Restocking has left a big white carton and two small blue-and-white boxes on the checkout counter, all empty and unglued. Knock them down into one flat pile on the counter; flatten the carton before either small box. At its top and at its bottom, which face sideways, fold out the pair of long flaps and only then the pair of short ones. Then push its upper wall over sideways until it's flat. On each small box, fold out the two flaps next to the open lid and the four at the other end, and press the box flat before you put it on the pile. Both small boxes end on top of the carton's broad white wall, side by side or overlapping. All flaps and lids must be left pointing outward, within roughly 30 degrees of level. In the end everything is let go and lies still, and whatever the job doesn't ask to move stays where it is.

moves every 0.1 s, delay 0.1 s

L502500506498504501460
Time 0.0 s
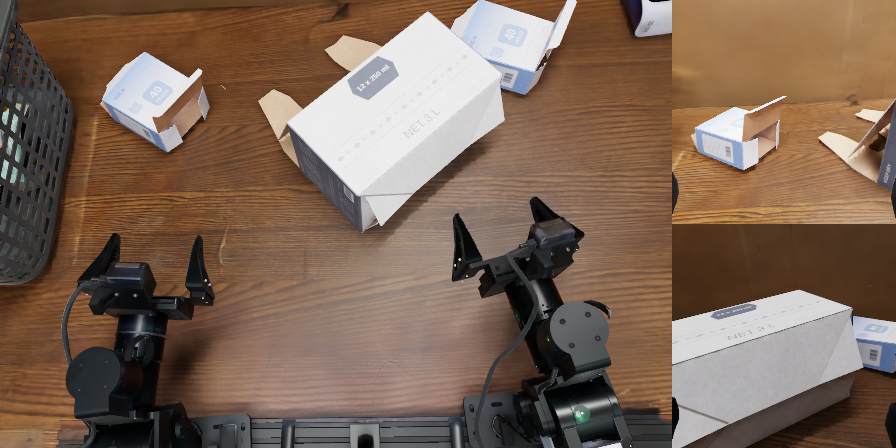C571 R537672312472504596595514527101 L430670304504503600600505496091

L505500512496507503460
L508503516494511504460
L511502517495513505467
L513506517497516506479
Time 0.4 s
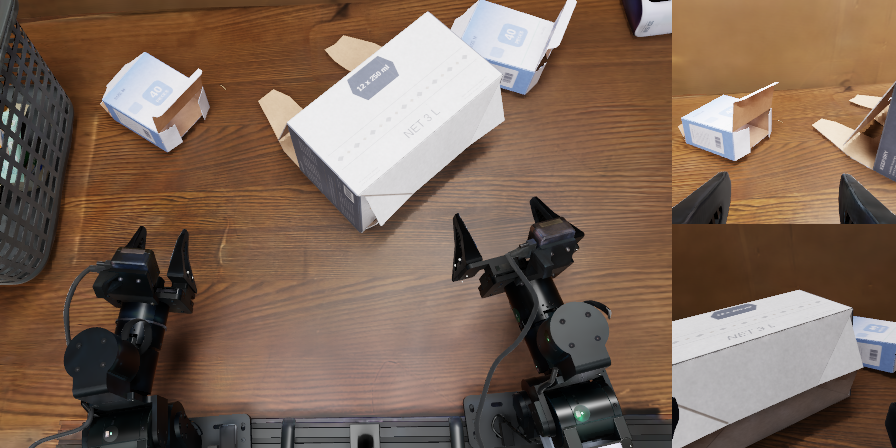C571 R537672312472504596595514527101 L431675309512512599599505488033

L515513518497518506494
L515518516496518506500
L515518513499517507500
L514510512504516507500
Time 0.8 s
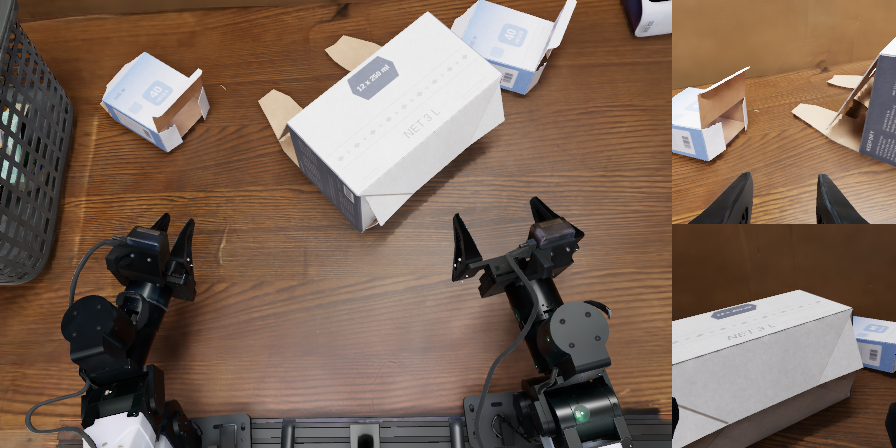C571 R537672312472504596595514527101 L434680315524516596596508474029

L511501517508515508500
L509497521509514509500
L511503527509517511500
L512502533511521513500
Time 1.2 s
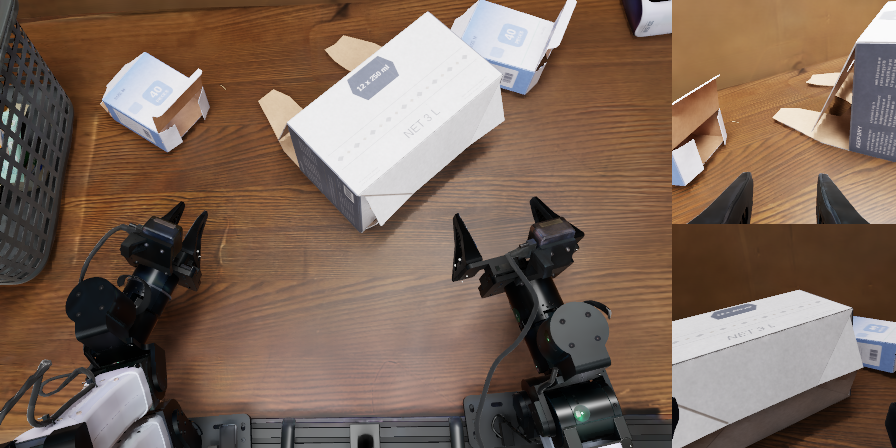C571 R537672312472504596595514527101 L438684322539512591590518459029

L515512535507523513500
L518515533505525513500
L514504523506519510500
L515503523507520511500
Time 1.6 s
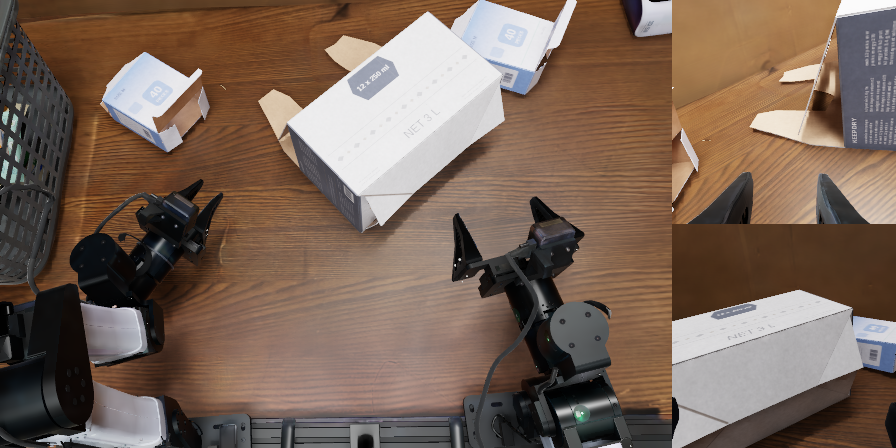C571 R537672312472504596595514527101 L441691331555517582578525442029

L518506526507522511500
L521511533508520511500
L524510531510516510500
L520507523508511507500
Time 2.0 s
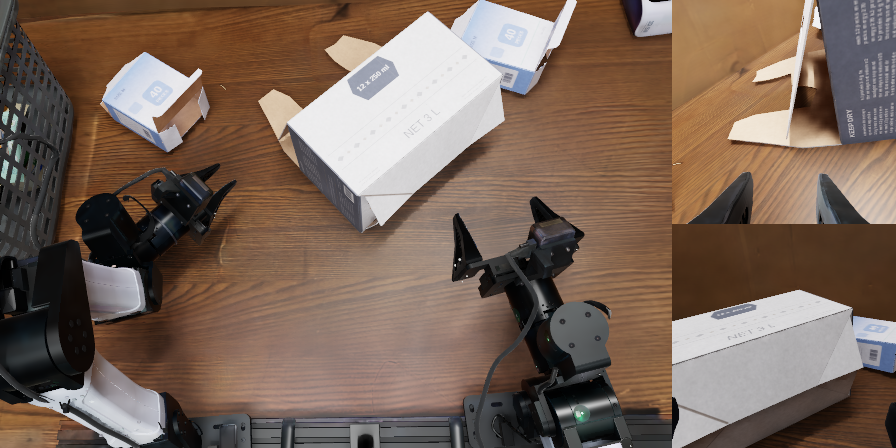C571 R537672312472504596595514527101 L447697339567520572565532431029

L516505520506506505500
L514503520506504503500
L513504520505502502500
L509503520504500502500
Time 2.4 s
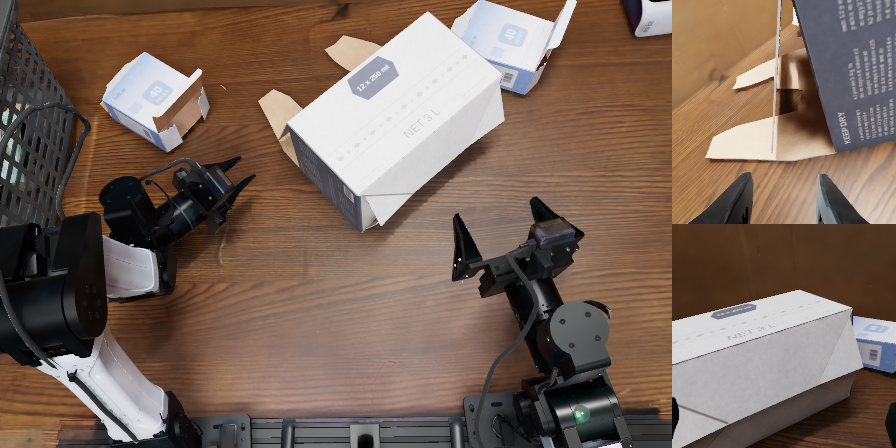C571 R537672312472504596595514527101 L451700342570521569561534428029

L507501518504500501500
L505498518505500501500
L505498516504500501500
L505498515503499500500
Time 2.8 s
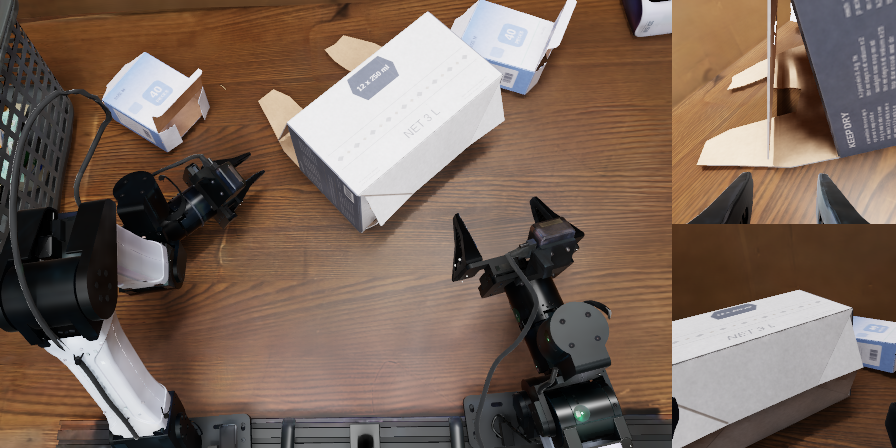C571 R537672312472504596595514527101 L453702345570521569560535428029

L506498515504499500500
L505499515503499500500
L503498514
L501495512
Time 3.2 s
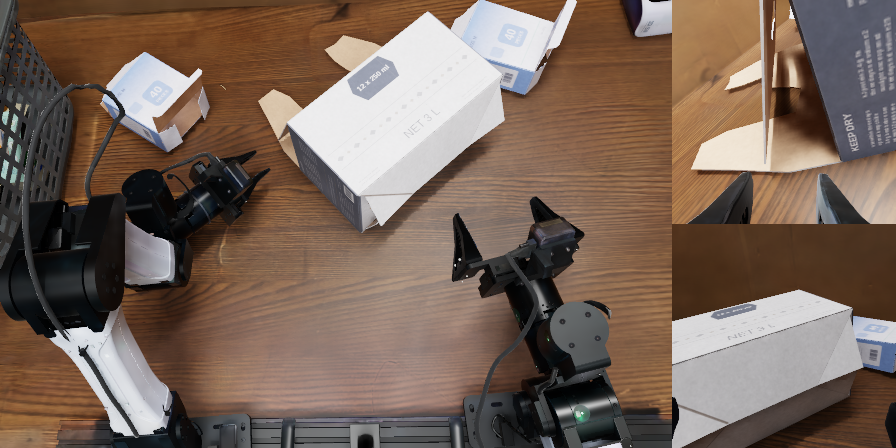C571 R537672312472504596595514527101 L455704346569521569560536429029

L500494511
L501495510
L501495510
L501495509
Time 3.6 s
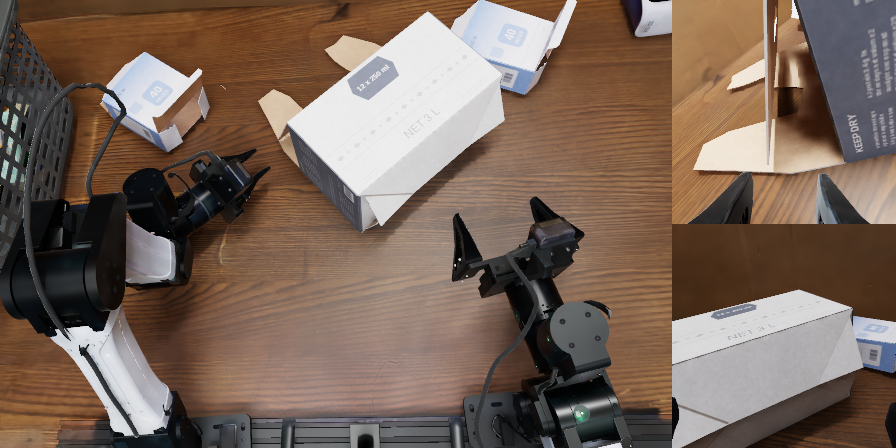C571 R537672312472504596595514527101 L455703347569521569560537429029

L501495507
L501497504
L500498502
hold
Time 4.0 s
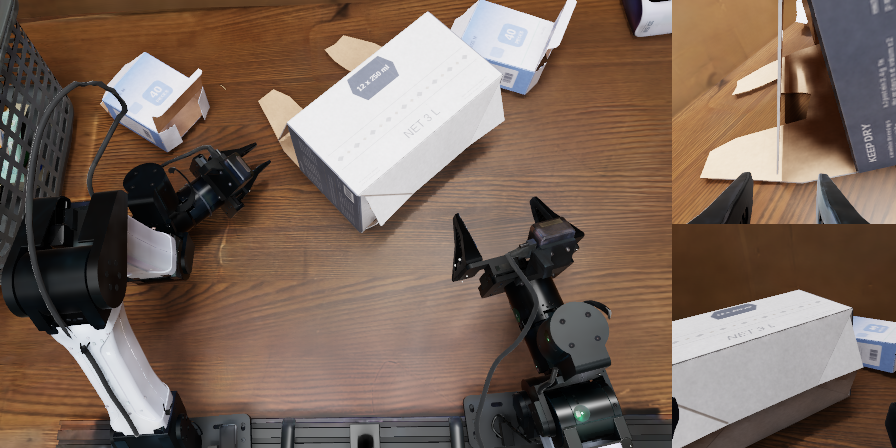C571 R537672312472504596595514527101 L455702349569519570561537430029

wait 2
L508503508499501500500
L516507517498501500500
L521509522
L519509520
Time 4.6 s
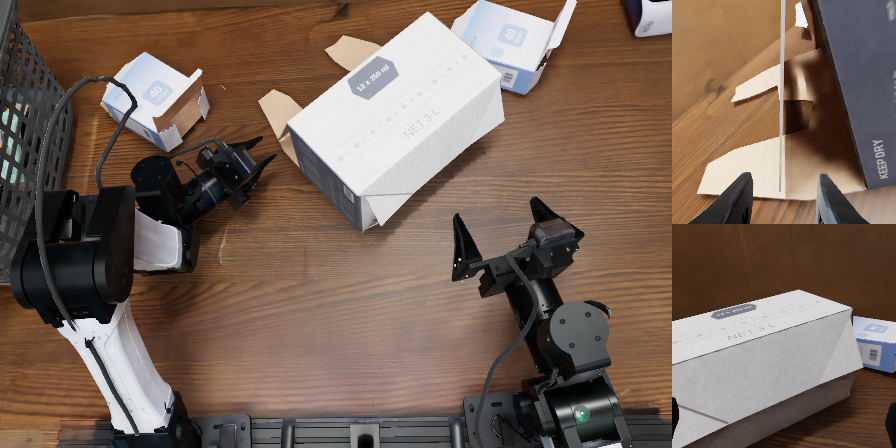C571 R537672312472504596595514527101 L460703354571519568559538429029

L512507516498498501500
L509505514498497501500
L507505512498498501500
L506506511
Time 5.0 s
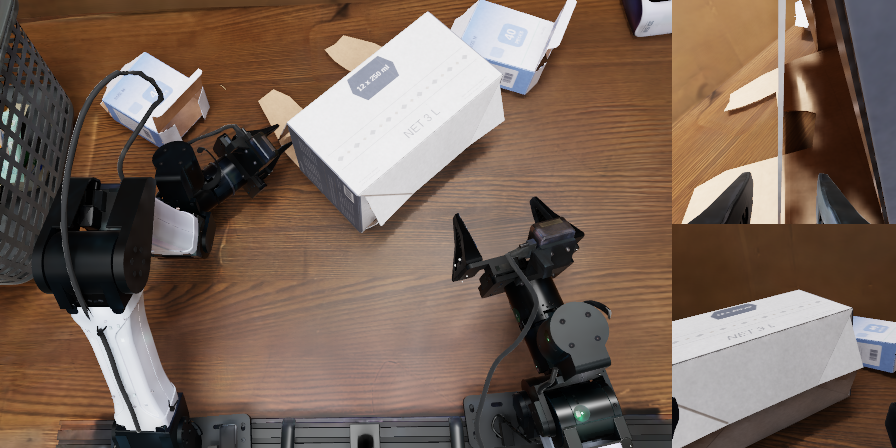C571 R537672312472504596595514527101 L464704359570520569559538429029

L505506509
L504505507
L505505506
L504504505
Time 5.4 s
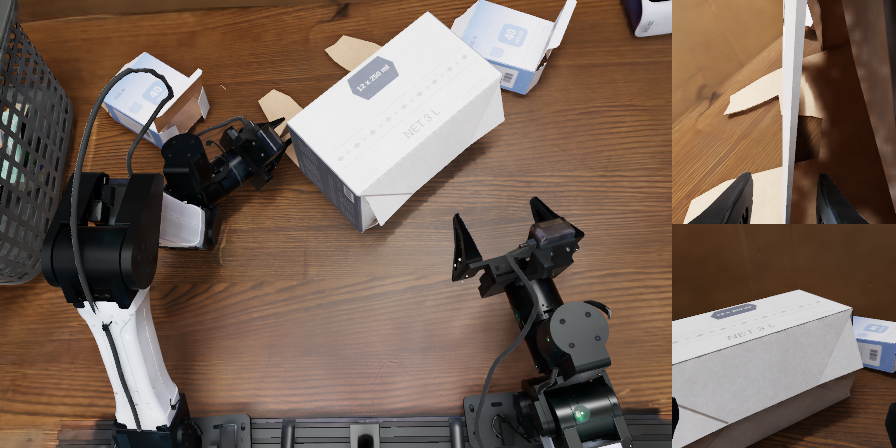C571 R537672312472504596595514527101 L466705362570520569559538429029

L501502503500499500500
L499500502501499500500
L499500501
hold
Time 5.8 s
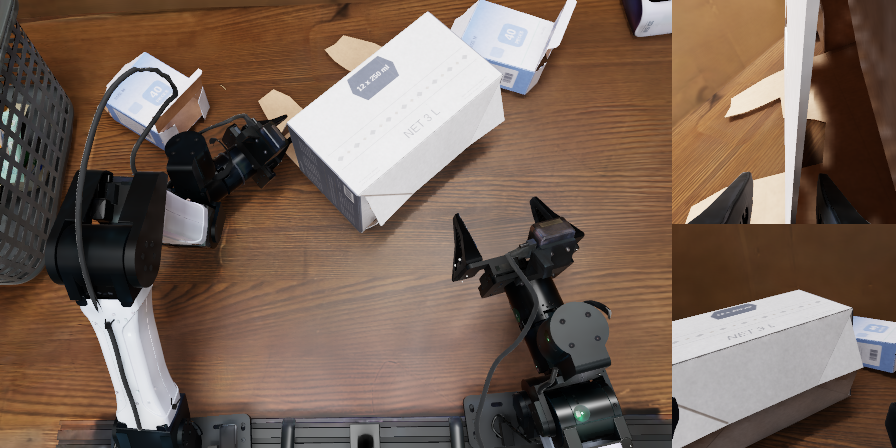C571 R537672312472504596595514527101 L467705362569519570560539430029

hold
hold
R500499500497500499460 L499501500500499500471
R500497500493500498460 L499501500500499500471
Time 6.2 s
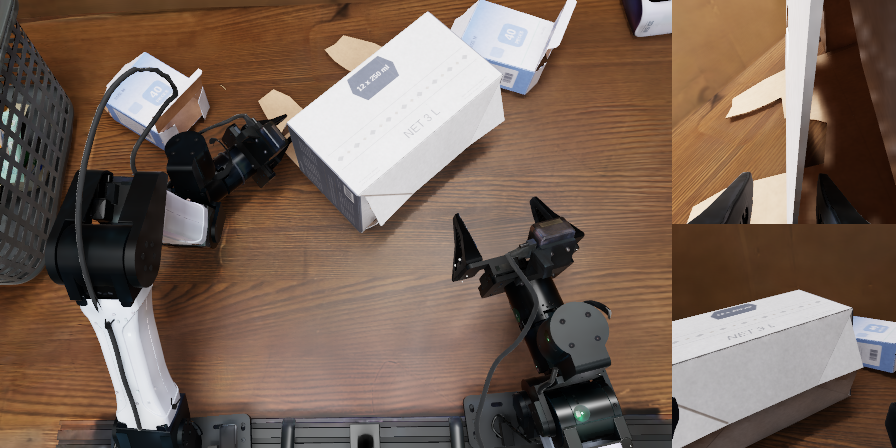C571 R537674312473508596595514526071 L466704363569519570560539430005

R500496500495500499460 L496499496499499500492
R500487500501500501460 L494496492
R500486500504500501460 L488493493504496505500
R500487500504500501470 L484490494510495510500
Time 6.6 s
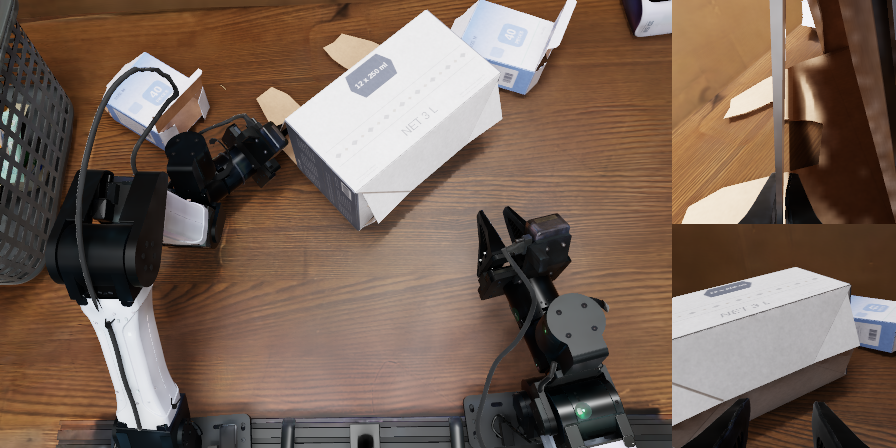C571 R537676312473513595596515525016 L466705362569519570560539430002

R500487500503500501484 L479485496514493515499
R500487500503500501500 L476483498518492518499
R500487500504500501500 L473480498519491520499
R500487500504500501500 L473479497519491521499
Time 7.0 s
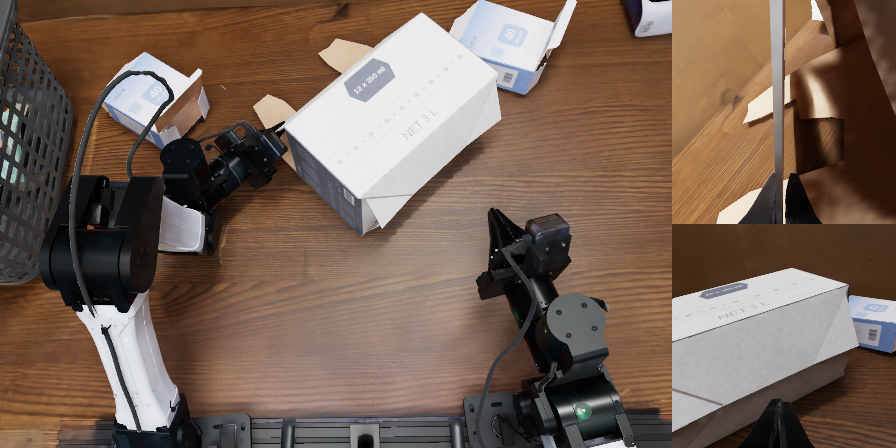C571 R537676312473512595596515525000 L463702362563517576557556440002

R500488499503500501500 L472477497519490522499
R500490499 L472477496519490522499
R500491499 L473476495519490523499
R500496500 L473475494518489523499
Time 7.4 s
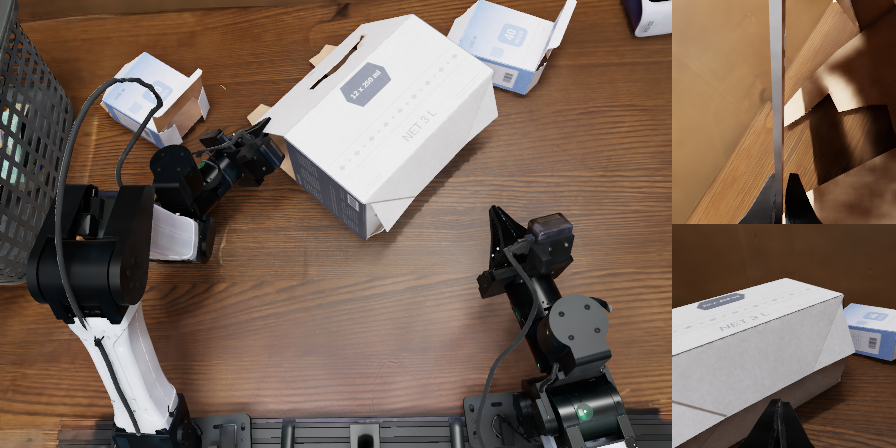C571 R537673312473510596596514526000 L457697361555515582548575455002

L476475492518489523499
L478475491518490523499
L479474489517490523499
L480473488516490524499
